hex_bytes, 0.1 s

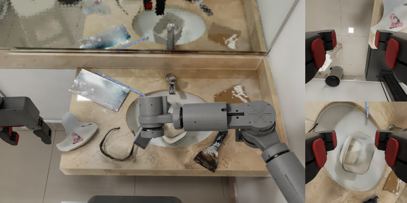R 3 1082 532, 0 84 54, 52 -46 72, 106. L -457 1024 400, -1 100 0, 100 1 -1, 106. Camera 1155, 1 88 48, 100 -1 0

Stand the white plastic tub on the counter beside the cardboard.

75D7D78298DA77092800D800800800800800800000
